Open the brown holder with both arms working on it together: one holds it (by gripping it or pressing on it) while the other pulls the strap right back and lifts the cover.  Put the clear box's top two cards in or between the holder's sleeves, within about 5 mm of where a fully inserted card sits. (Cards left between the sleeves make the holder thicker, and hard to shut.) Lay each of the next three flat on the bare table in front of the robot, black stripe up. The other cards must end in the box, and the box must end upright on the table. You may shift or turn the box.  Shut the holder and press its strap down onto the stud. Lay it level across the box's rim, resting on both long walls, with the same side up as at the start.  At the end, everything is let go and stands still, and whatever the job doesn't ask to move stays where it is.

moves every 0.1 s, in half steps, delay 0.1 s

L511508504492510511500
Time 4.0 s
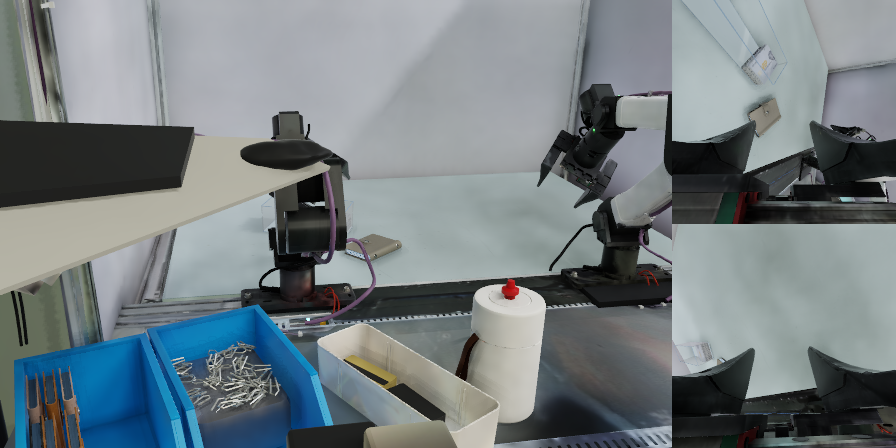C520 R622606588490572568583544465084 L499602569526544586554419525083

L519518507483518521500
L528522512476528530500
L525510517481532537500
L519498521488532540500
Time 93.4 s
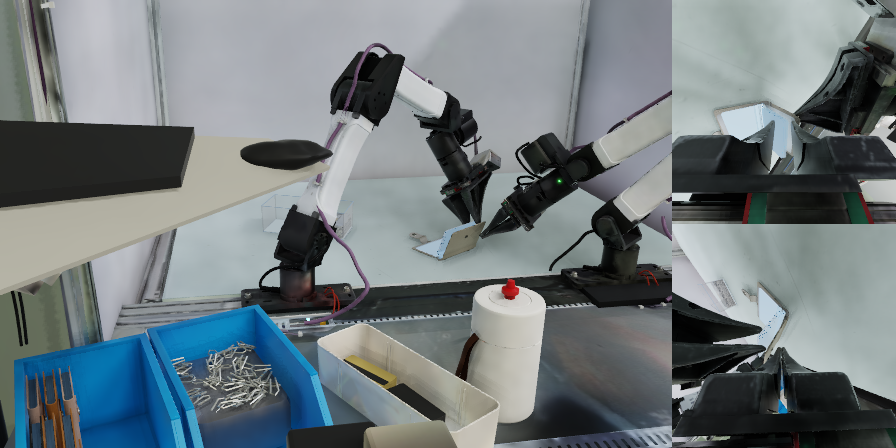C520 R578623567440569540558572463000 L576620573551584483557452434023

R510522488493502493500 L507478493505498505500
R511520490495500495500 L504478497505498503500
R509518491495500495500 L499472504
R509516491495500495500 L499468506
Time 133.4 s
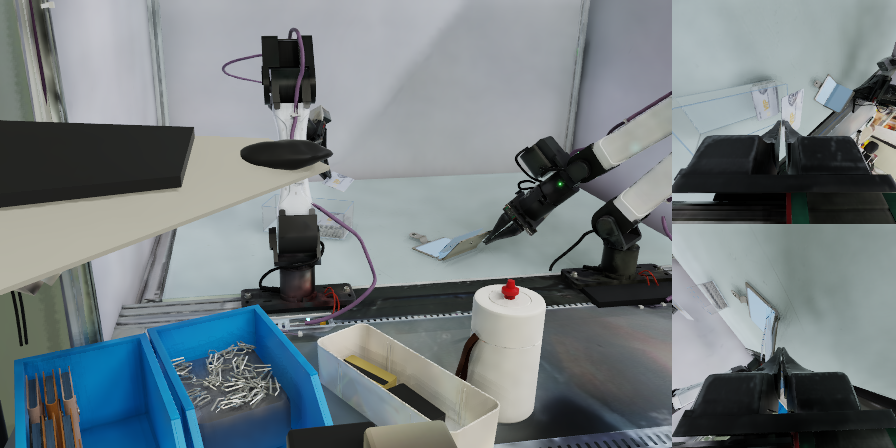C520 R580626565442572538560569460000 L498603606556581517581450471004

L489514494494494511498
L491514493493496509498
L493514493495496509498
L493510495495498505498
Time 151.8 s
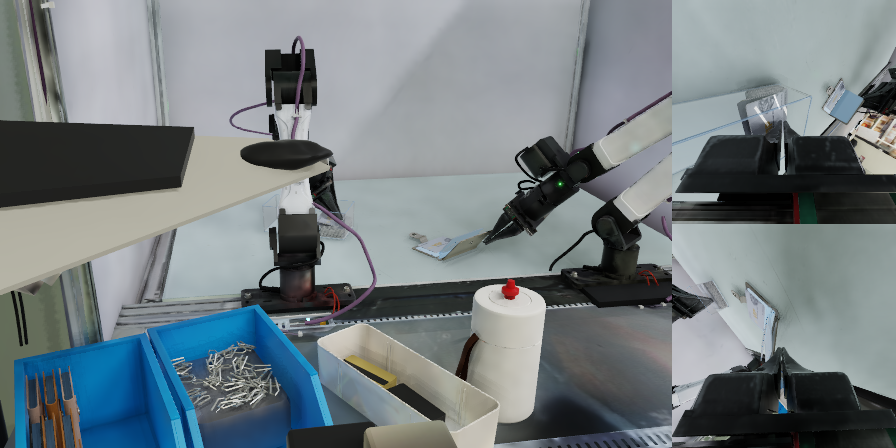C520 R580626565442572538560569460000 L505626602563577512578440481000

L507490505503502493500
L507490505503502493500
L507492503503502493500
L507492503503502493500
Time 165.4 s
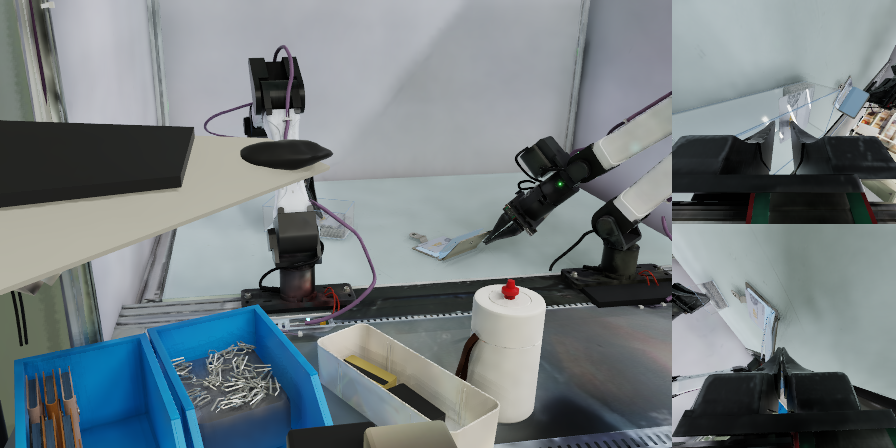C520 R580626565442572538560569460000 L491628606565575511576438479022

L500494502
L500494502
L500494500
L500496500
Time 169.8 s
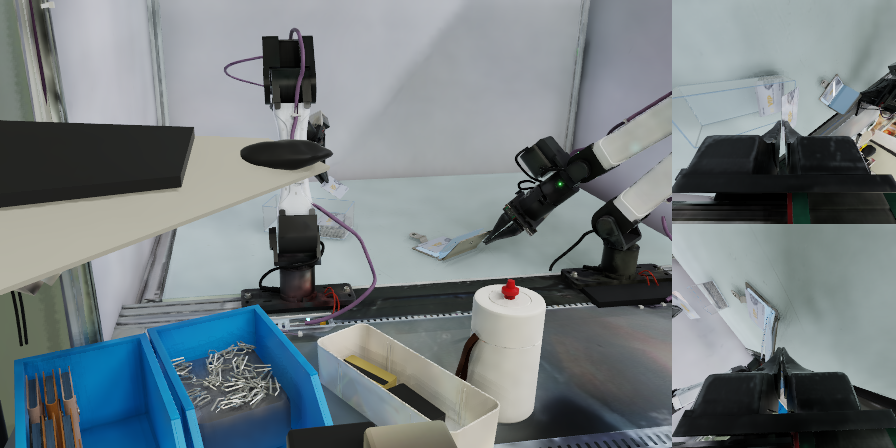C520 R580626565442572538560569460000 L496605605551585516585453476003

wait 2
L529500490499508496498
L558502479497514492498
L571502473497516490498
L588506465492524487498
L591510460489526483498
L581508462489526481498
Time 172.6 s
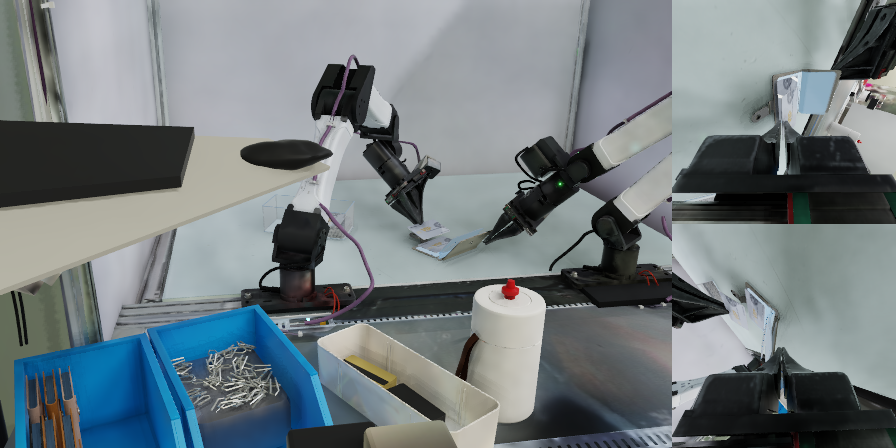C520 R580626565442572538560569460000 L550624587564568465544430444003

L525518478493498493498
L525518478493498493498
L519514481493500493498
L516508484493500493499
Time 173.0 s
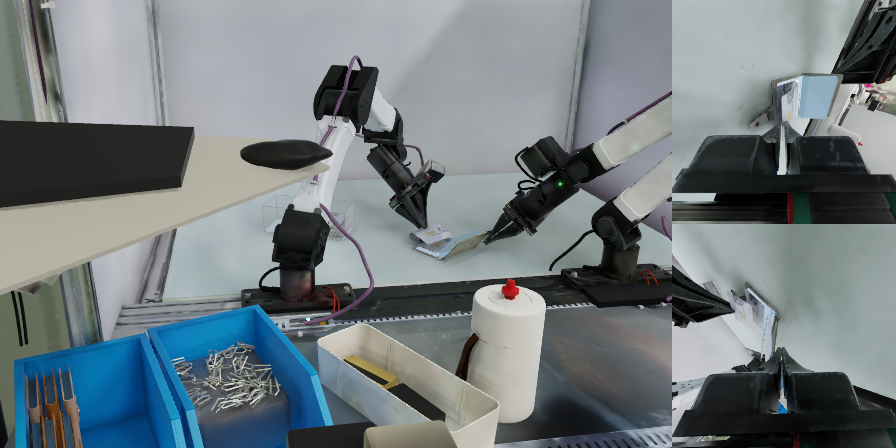C520 R580626565442572538560569460000 L552627586564568465544430444003

L512506486493500493499
L510504486493500493498
L510504486493500493499
L510502486493500493499
L510504486495500493499
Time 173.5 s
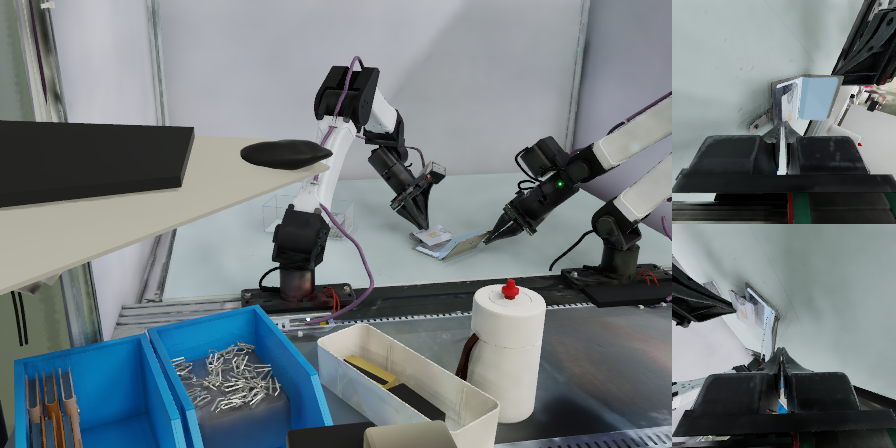C520 R580626565442572538560569460000 L553627586565568465544429445003

L506504487495500495499
L503502492
hold
hold
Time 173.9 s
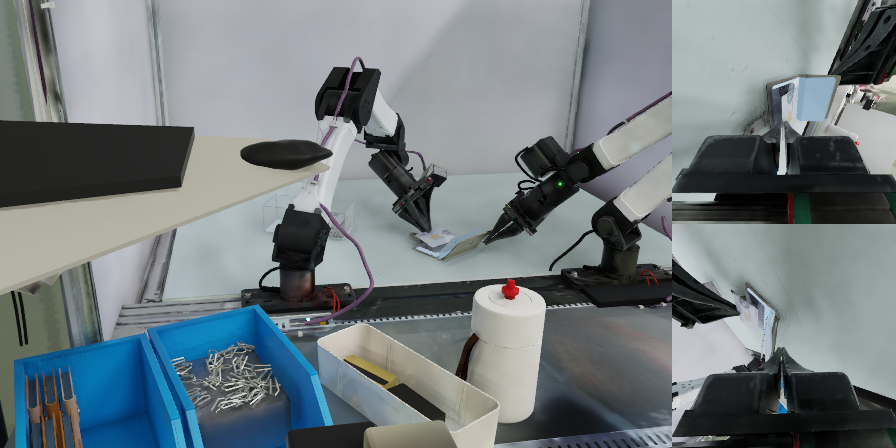C520 R580626565442572538560569460000 L554628584566565463542427447003

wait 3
L500506500
L500512498
L502516498
L502516498
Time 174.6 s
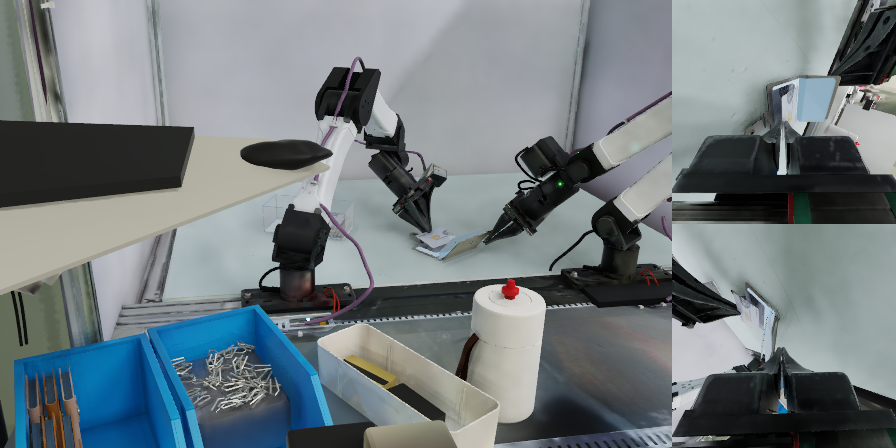C520 R580626565442572538560569460000 L554628584567565463542426447003

L504518497
L504520497
L503518495
L502514498
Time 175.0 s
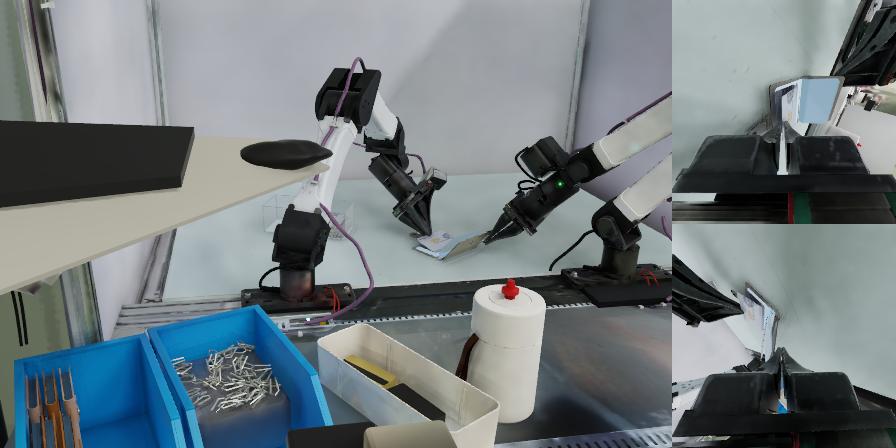C520 R580626565442572538560569460000 L555630583567565463542426447003

L502510500
L500510500
L500510500
L500510500
L500510500
L500510500
L500508500
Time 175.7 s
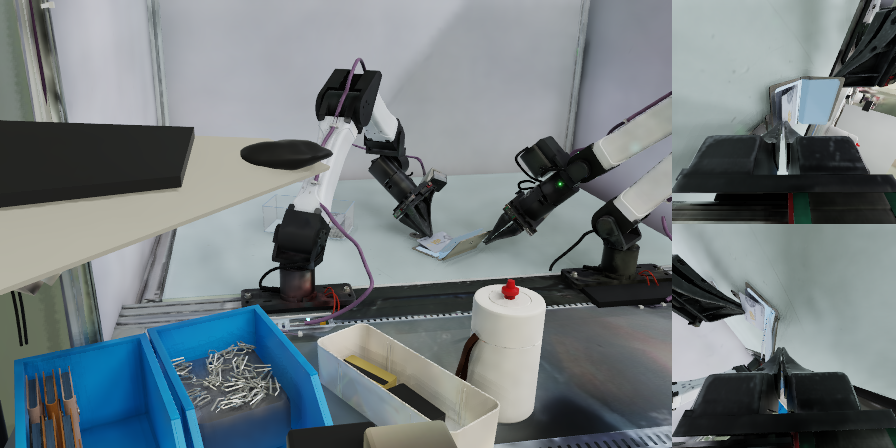C520 R580626565442572538560569460000 L555630583567564463542426448003

L498508502
L496508503
L495506505
L495506505
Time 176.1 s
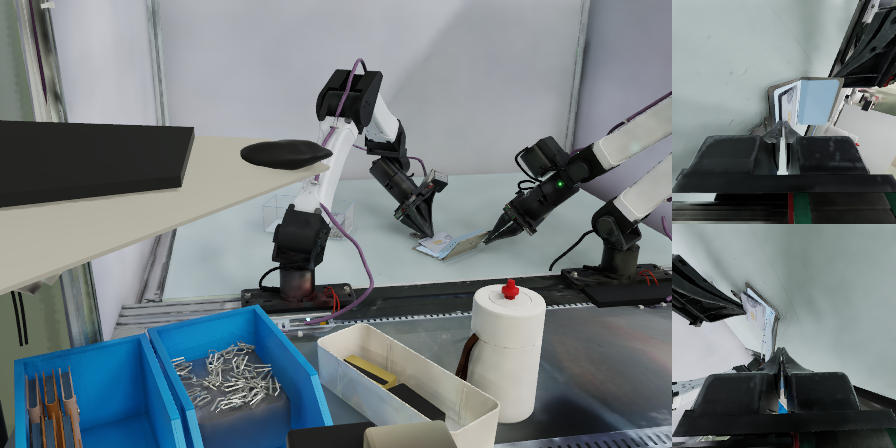C520 R580626565442572538560569460000 L555630583568563462541425448003

L495506505
L498504500503500504514
L503500495503500504507
L505500493503500504508
L506490489
L505486493
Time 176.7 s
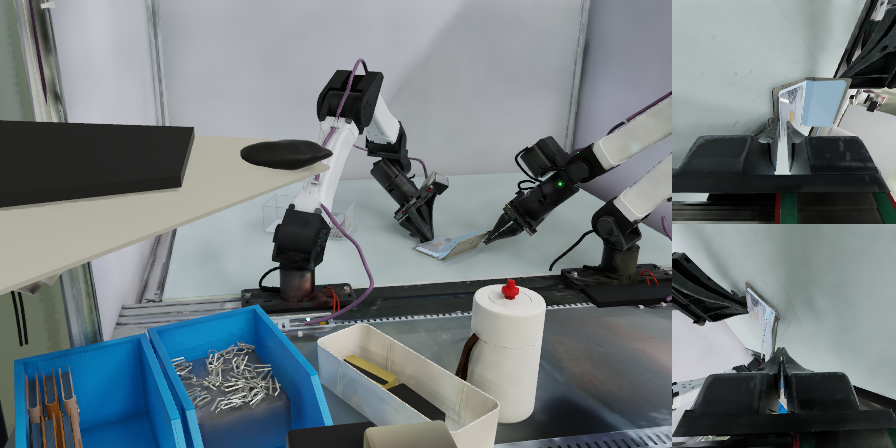C520 R580626565442572538560569460000 L555632583566565463542427446009

L501486496
L498484500
L495482505
L490474512
L485466518
L485458520500502498496
L485452518498500498495
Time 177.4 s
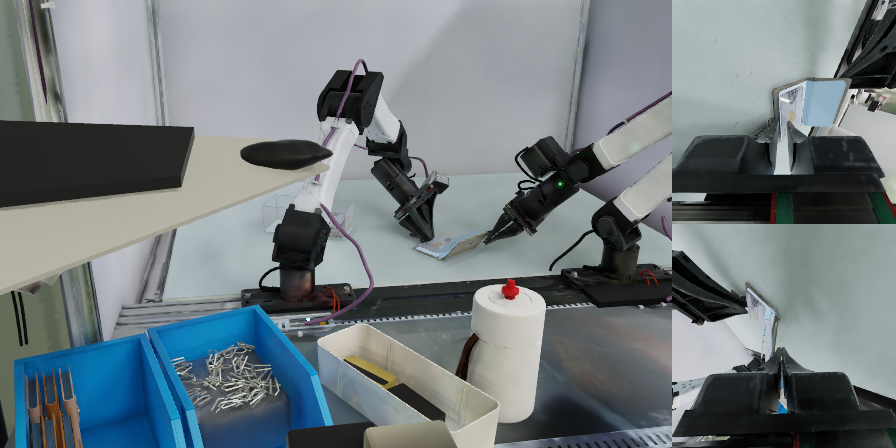C520 R580626565442572538560569460000 L555632584566566464542428445010

L487454510
L490460503494498499500
L494466499494498499500
L496468499495498497500
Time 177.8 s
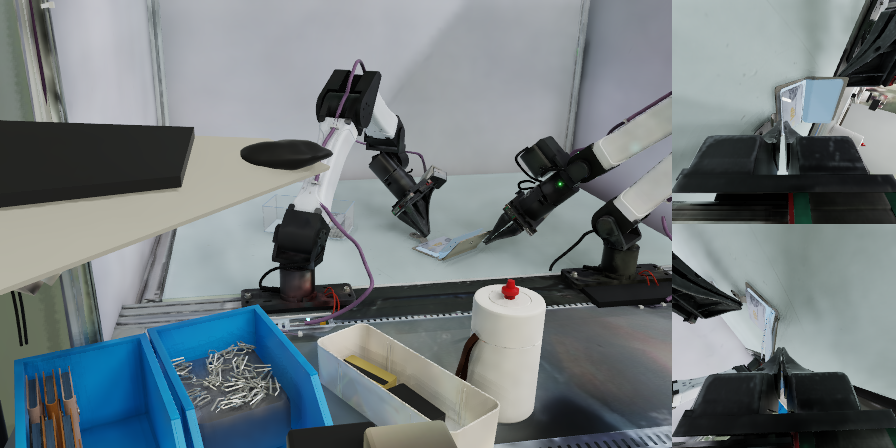C520 R580626565442572538560569460000 L554630586565567464542429444002

L498470500495498497500
L498470500495498497500
L498470502
L500476502
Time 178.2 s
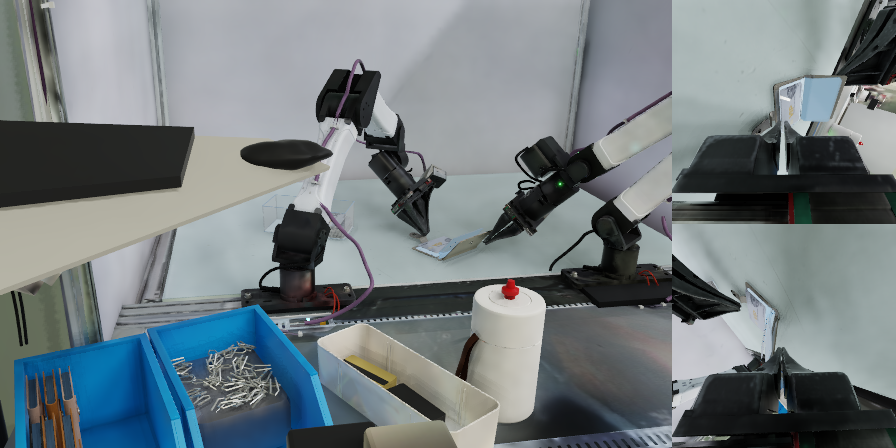C520 R580626565442572538560569460000 L553629586565567463542428445002

L502482500
L504486497
L506488499
L506490501
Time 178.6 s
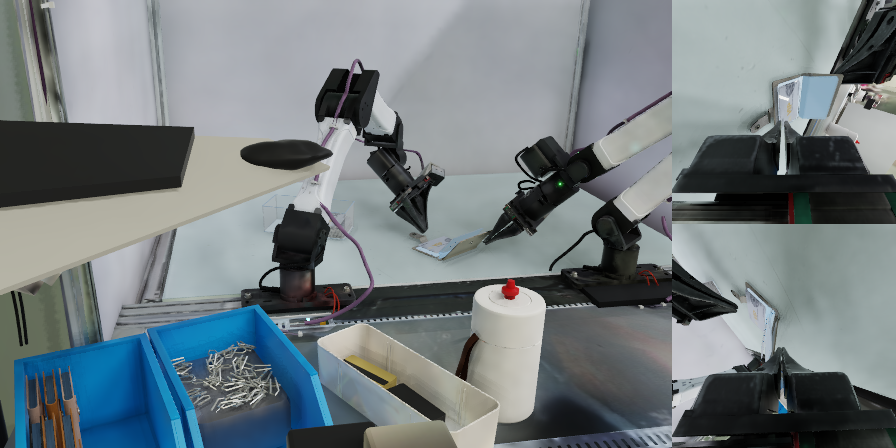C520 R580626565442572538560569460000 L553628586565566462543427446002

L506492501
L504492501
L504494501
L503494504
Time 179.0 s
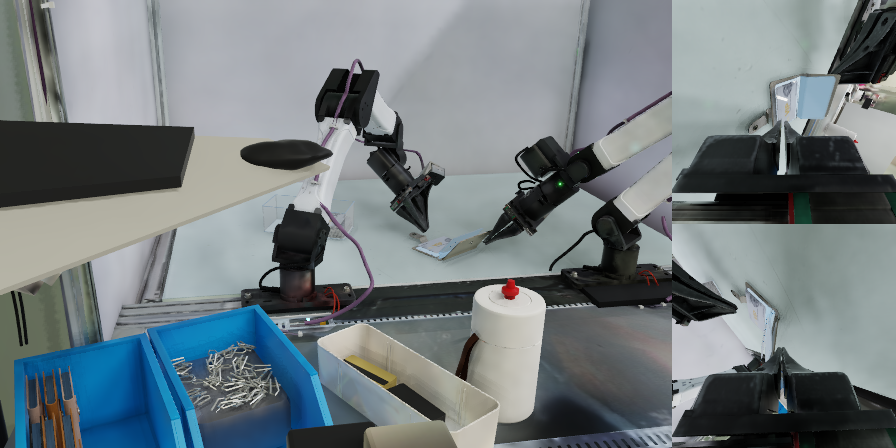C520 R580626565442572538560569460000 L553627585566565462542426447002

L503496504
L503496504
L503496504
L503496504
L502496502
L502496502
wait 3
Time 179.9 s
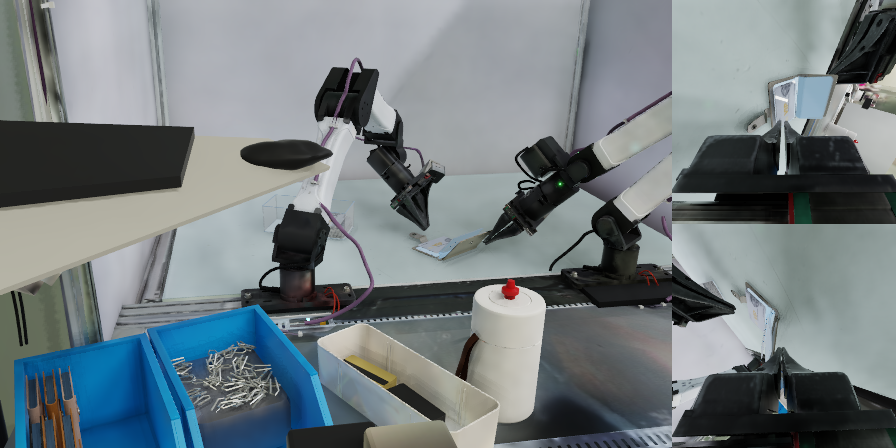C520 R580626565442572538560569460000 L553626586566565462542427446002

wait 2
R490492501500498500500 L494498511503492495506
R482484501 L487492522508484489506
R473472512 L482486527510478484507
R466458527 L476482532510474482505
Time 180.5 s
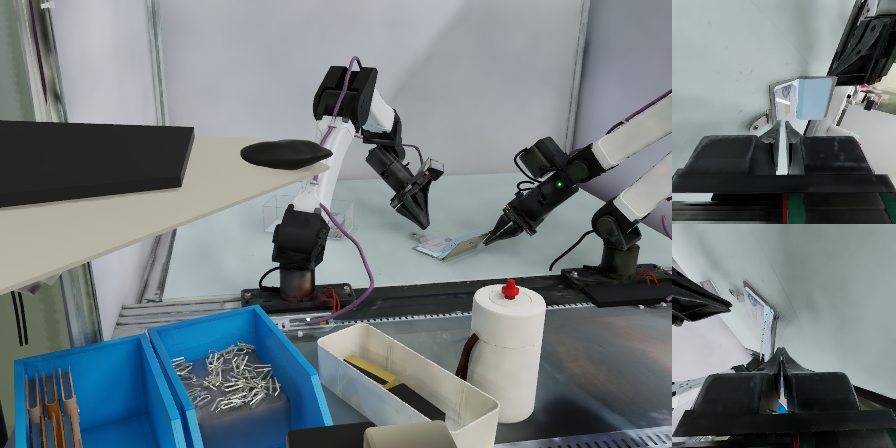C520 R579626565442573537561568460000 L553625587569564466541427445006

R462454546502492502500 L474494540506480487514
R463460552502484502500 L472508543503488492511
R463474554502474502500 L473530536497494496512
R461482550504466501500 L477546534496498499505
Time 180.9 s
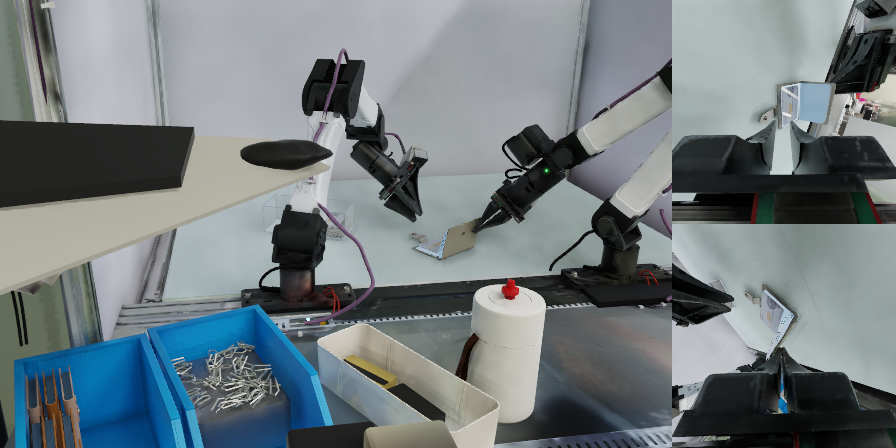C520 R574621571442574535562568461000 L549621594576561478542428444020

R458490545507456503500 L482558517490500501500
R458494543507454507500 L488564498486502502500
R466492531509462509500 L490552489486502502500
R473496524509464509500 L495536491490500501500
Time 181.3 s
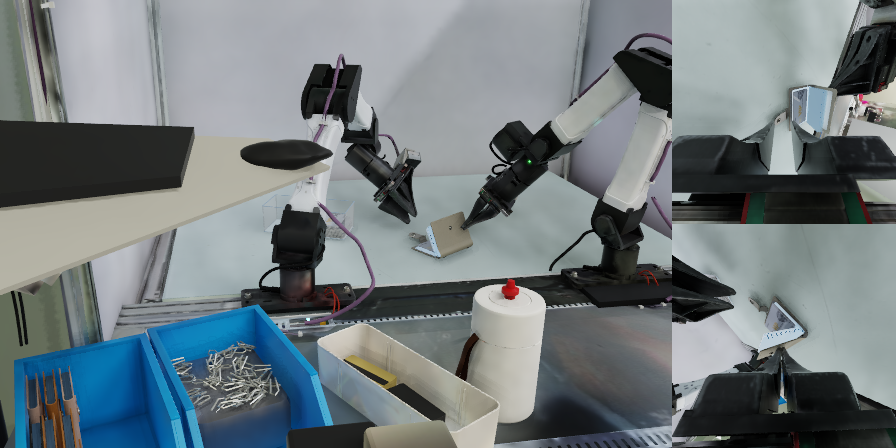C520 R569622578439576524569565468000 L547625598576561479541429443024

R476498518509466509500 L495530491490500501500
R477500522507468509500 L495530491490500501500
R481500521507472507500 L495530491490500501500
R484498516507476507500 L495530491490500501500
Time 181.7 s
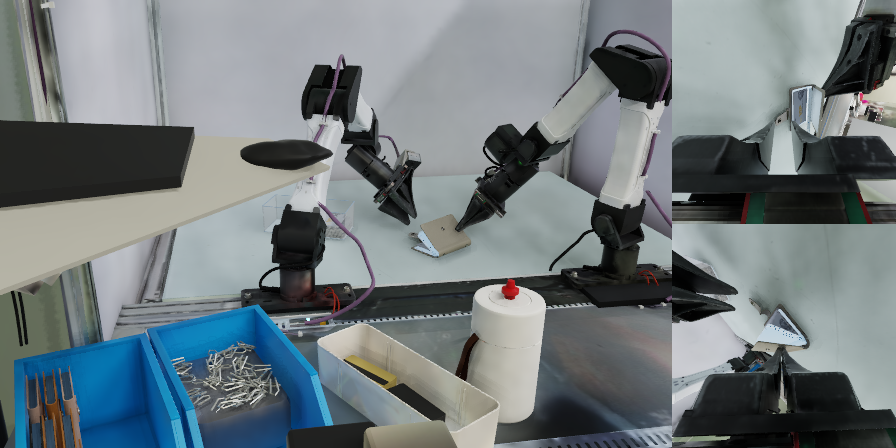C520 R567625581436575516571566478000 L547625598576561479541429443024

R486496514507478507500 L495530491490500501500
R486498514507480507500 L495524493492500501500
R488502516505480505500 L495514495
R488500514505482505500 L497502496
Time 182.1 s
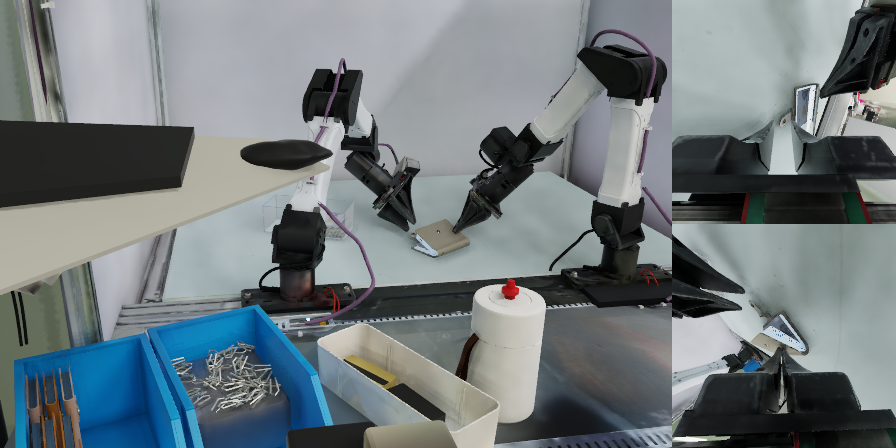C520 R566626582434574512572567484000 L546629597576561477542427446024

R490494512505486505500 L499498496
R493492507503490506500 L499498496
R495490505503492506500 L499498496
R495490505503494506500
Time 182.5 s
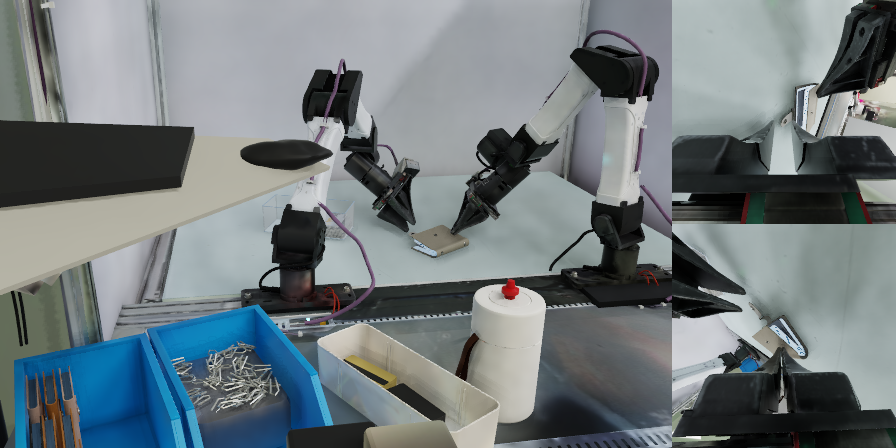C520 R565627583433574510573568488000 L546629598576560477541427446024

R495490505501494506500
R495490505501494504500
R497492505
R498496500
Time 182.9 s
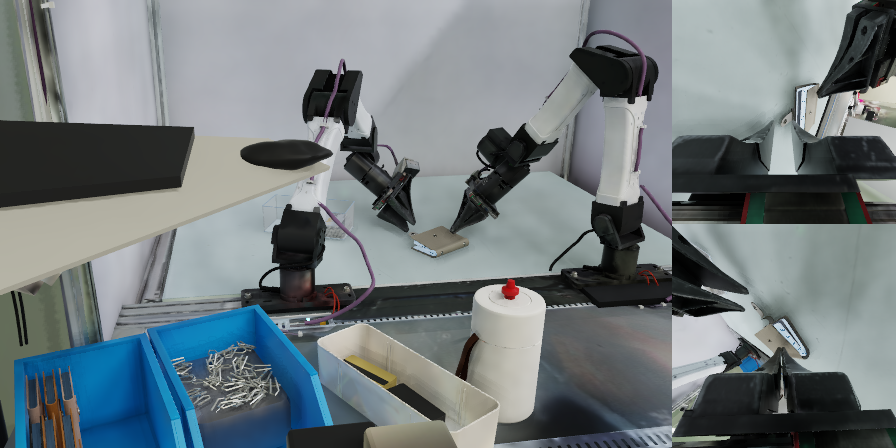C520 R564626584432572509572569490000 L546629597576560477541427446024

R501500496
R503502493
R503502495
hold
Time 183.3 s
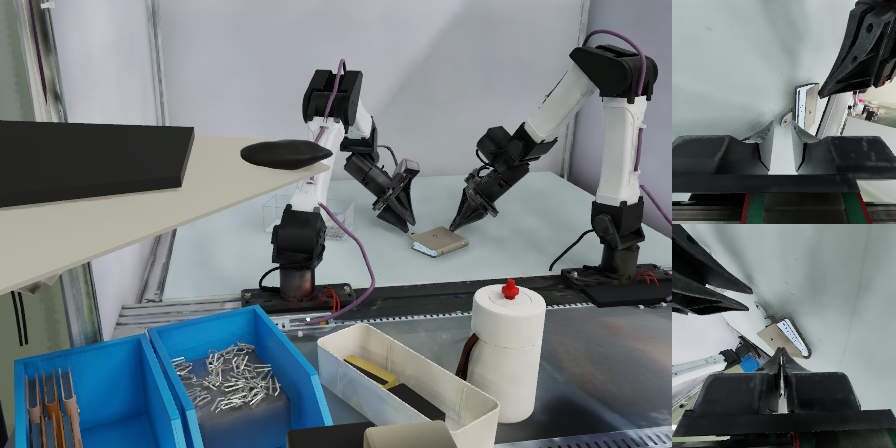C520 R564626584431572508571569491000 L546630597576560476541427446024

hold
hold
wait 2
R492498517 L495504495
R485494533 L488510488
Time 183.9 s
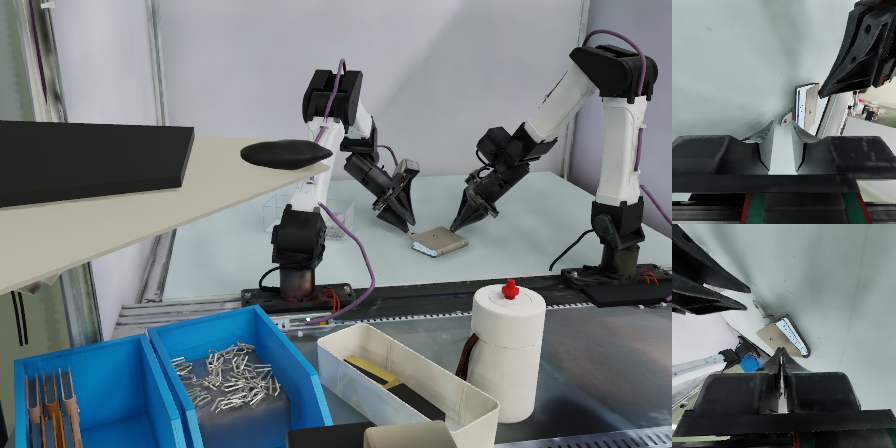C520 R564626584431572508572569490000 L546630597576560476541427446024

R483500537 L496510484
R486508530 L504502487
R494520513 L513496492510500501500
R497526507 L517496493510500501500
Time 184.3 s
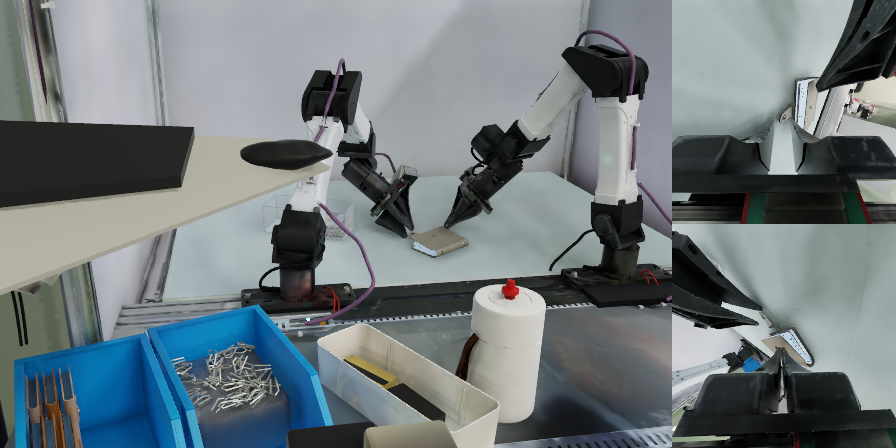C520 R562626589432573508572569490000 L545631593576559474541424449024

R499522504502500500500 L518490495508500503500
R502518502502502498500 L521482495508500503500
R508524499501502494500 L523470493509500505500
R514530496501502490500 L523460491511498504500
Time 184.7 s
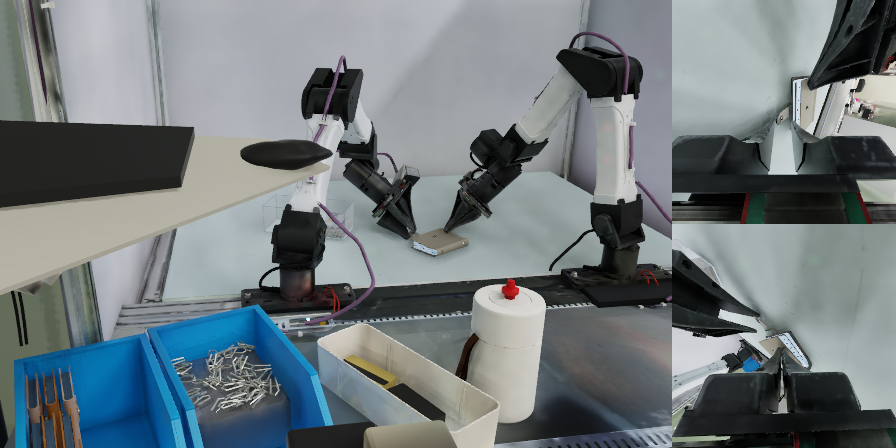C520 R562628589432573507572569489000 L546631590577559474541425449024

R514530496501502490500 L520464497511498504500
R514530496501502490500 L518470497513498506500
R514530496501502490500 L516480500514498510500
R514528496501502490500 L514486498514498512500
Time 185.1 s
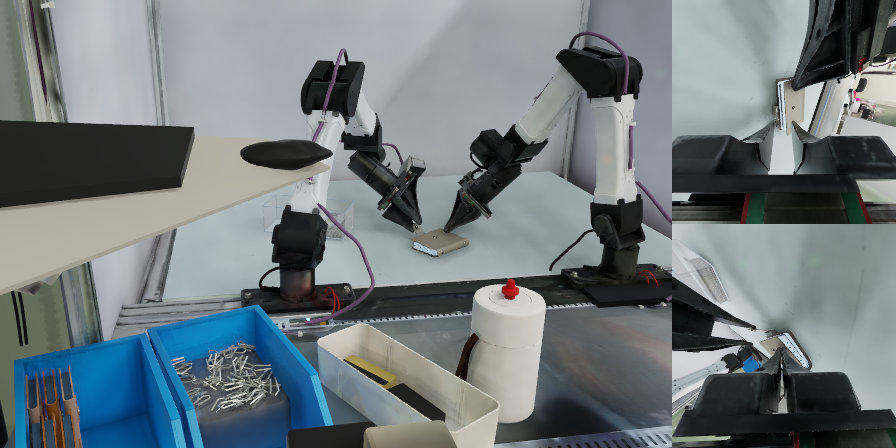C520 R562628589431572507572569489000 L548626588577559475540426447024

R514528496501502490500 L514486500514498512500
R514526496501502490500 L512488500514496512500
R514526496501502490500 L512490500516496512500
R514526496501504490500 L512492500518496513500
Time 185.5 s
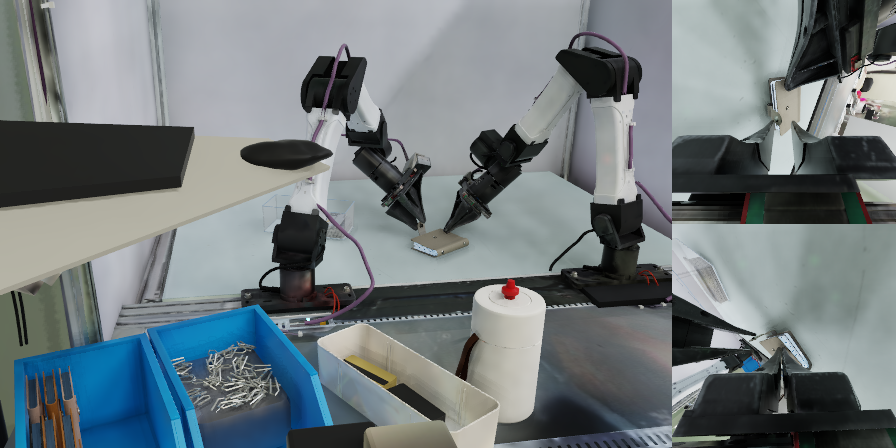C520 R562628589431572507572569489000 L550624586575562477542428444024

R513526494501504490500 L511492506516496512500
R513526494501504490500 L510494511514496510500
R514526496499504490500 L506498515511496508500
R514526496499504490500 L502502516511496506500
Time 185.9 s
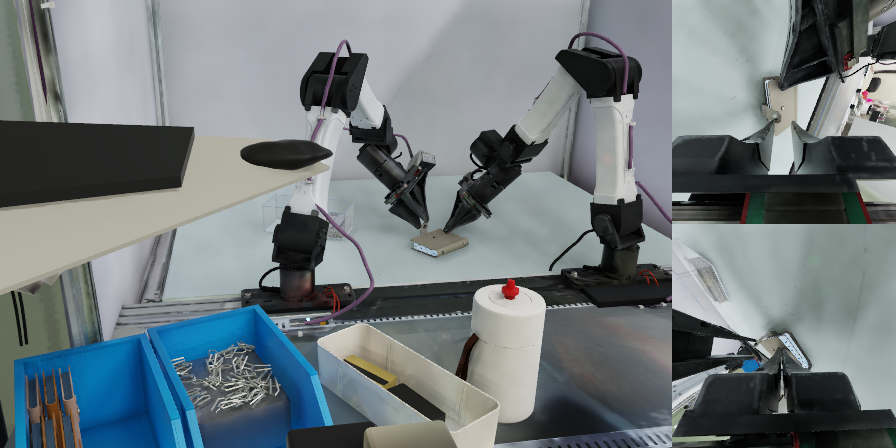C520 R562629589431572507571569489000 L551623584573565479544431442024

R514526496499504490500 L504500516511496506500
R513524494499504490500 L504500516511496506500
R513524494499504490500 L504498514509498505500
R513526494499504490500 L504498512507498503500
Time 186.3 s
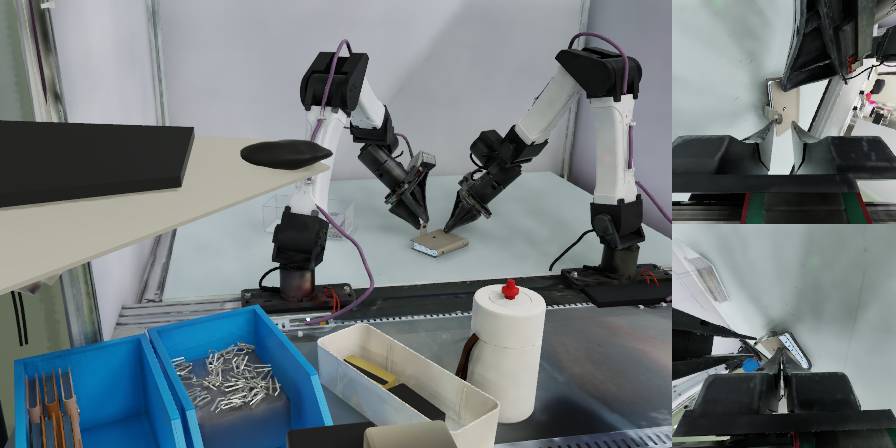C520 R562629589431572507571569489000 L551623585572567481546434441024

R513526494499504490500 L501498508
R513524494499504490500 L501498506
R513524494499504490500 L501498504
R513524494499504490500 L502496502
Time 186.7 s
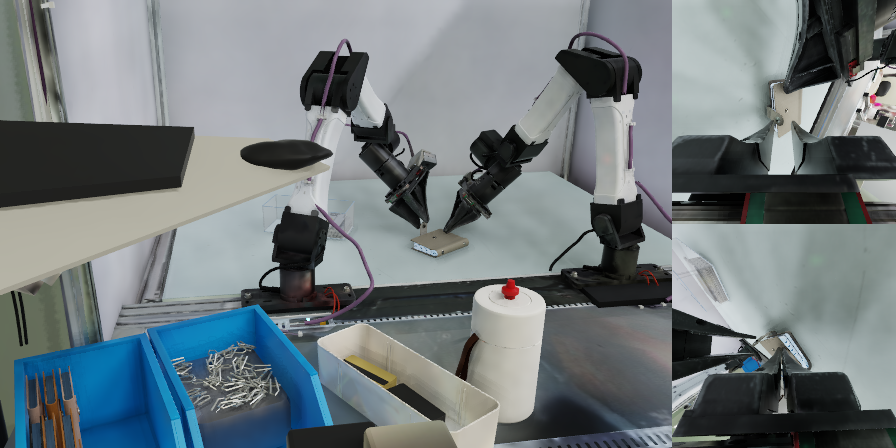C520 R562629589431572507571569489000 L551623586571569483548436440024

R513526494499504490500 L502496502
R513526494499504490500 L502496502
R513524494499504490500 L502496502
R513524494499504490500 L502496502
R513524494499504490500 L502496502
R513524494499504490500
R513524494499504490500
R513526494499504490500 L502496502
R513524494499504490500
R513524494499504490500
R513526494499504490500
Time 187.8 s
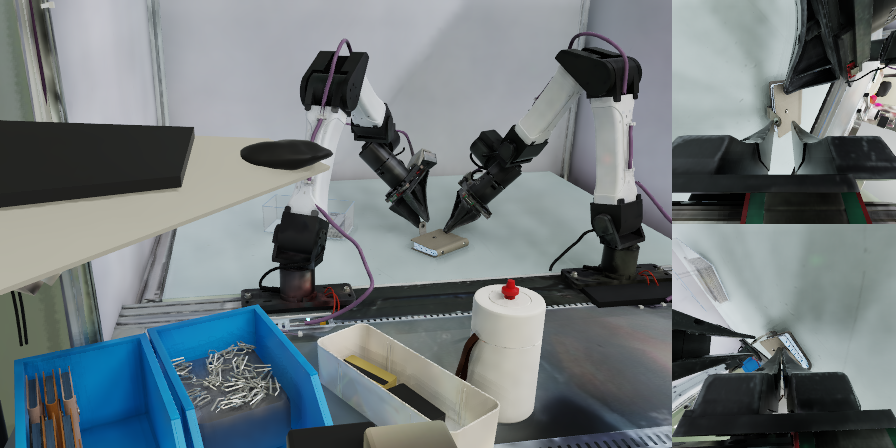C520 R562629589431572507571569489000 L551623586571569483548436440024

R513526494499504490500
R514526496499504490500 L507498493502500502500
R516526496498504488500 L514496486507500503500
R516526496498504488500 L519496479511500506500
R516528498498504488500 L518502473514500510500
R516528498498504488500 L509512478510498511500
R516526498498504488500 L502524484508496513500
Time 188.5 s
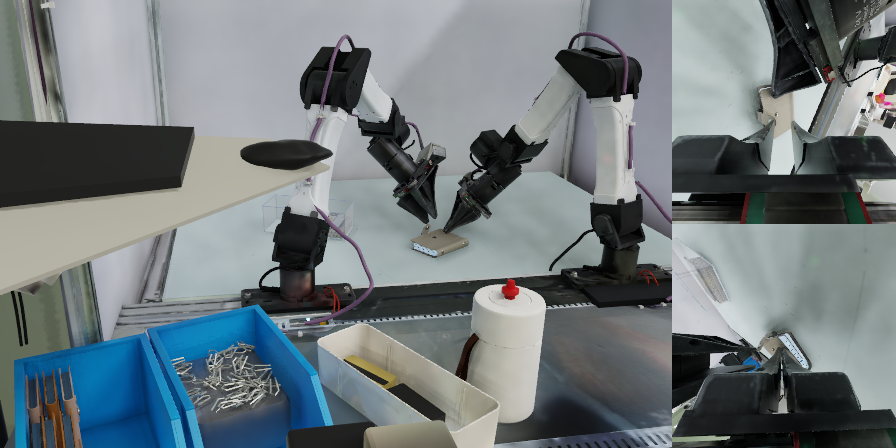C520 R562629589431572507571569489000 L556619583570570485546440435024

R516526498498504488500 L496534488506494513500
R516526498498504488500 L496538486506494513500
R516526498498504488500 L496532488506494511500
R516526498498504488500 L497530492508494511500
